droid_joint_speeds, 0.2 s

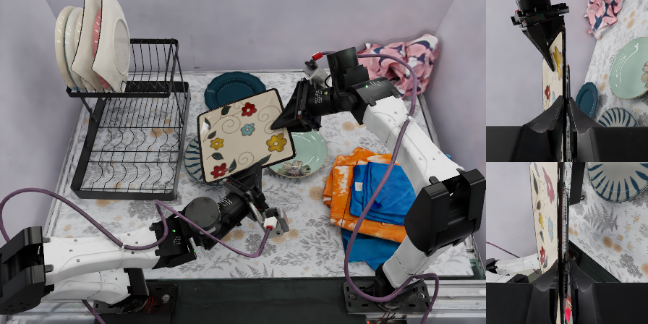R joints 19 96 90 -43 -43 42, 328 -43 278, 23 80 -55, 4 -57 -82, 8. L joints -71 63 33 30 -25 64, 212 1 277, 70 -71 1, -30 -31 -90, 5. Camera -185 18 964, 52 2 -86, 0 -100 -2

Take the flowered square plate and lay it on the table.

[0.00, 0.00, 0.02, -0.02, 0.01, 0.00, 1.00, 0.00, 0.00, 0.00, 0.00, 0.00, 0.00, 1.00]
